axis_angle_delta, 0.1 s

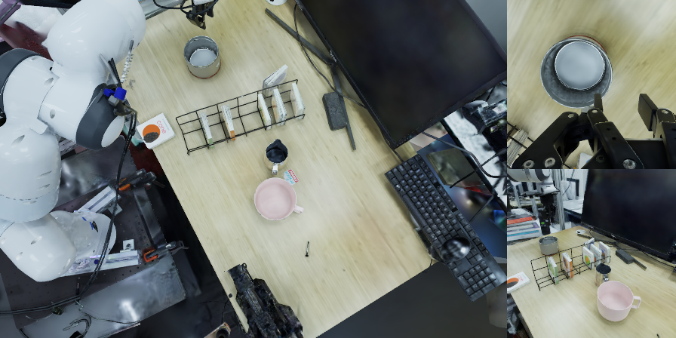R 587 425 181, -1 0 -100, 80 61 0, 44. Camera 425 -247 1098, 10 20 -97, 90 -43 0

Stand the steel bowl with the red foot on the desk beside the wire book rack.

done
